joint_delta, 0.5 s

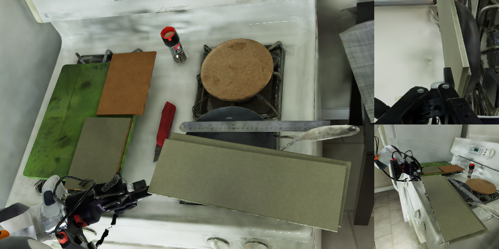R joints 39 25 5 -121 -62 74 63, 455 88 91, 20 -98 -6, 3 6 -100, 36. Camera 109 -230 901, 50 22 -84, -5 -96 -28

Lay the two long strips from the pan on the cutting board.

R479490497482480517500499
